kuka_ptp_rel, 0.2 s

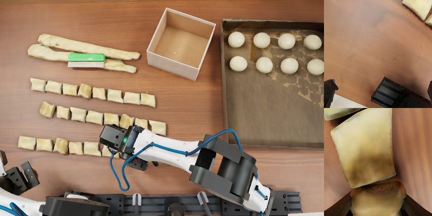R joints 67 120 80 -50 1 -5, 154 95 13, 0 -1 -100, 94 -34 0, 44. L joints 77 66 49 -66 8 46, 67 433 128, 17 8 -98, 50 -87 1, 94. Camera 38 27 919, 29 0 -96, -2 -100 -1

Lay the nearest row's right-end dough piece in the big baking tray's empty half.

R: PTP_REL {A1 0.02, A2 -0.06, A3 0.29, A4 -0.33, A5 -0.04, A6 0.04}
R: GRIP(42.4)
